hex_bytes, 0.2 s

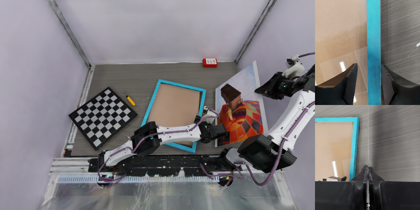R 440 555 387, -13 66 74, 91 38 -18, 1. L 209 813 310, 11 71 69, 94 14 -30, 37. Camera 856, -2 87 50, 100 2 0

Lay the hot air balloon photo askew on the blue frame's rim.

8027FB800800800800FFF9165E66707EE6E67E9230
